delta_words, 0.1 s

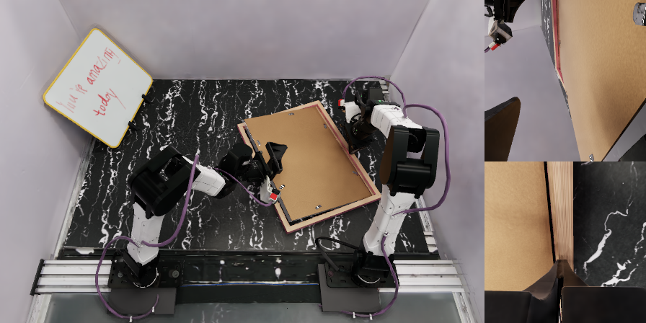R 377 921 600, -11 95 27, 94 2 33, 0. L 119 872 534, 90 33 30, -31 95 -12, 86. Camera 957, 0 86 51, 100 0 0

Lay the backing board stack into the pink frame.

R right 2 down 7 away 3 tipaway 1 ccw 1 L right 7 down 4 away 4 tipnear 1 ccw 1 tipleft 4 open 1
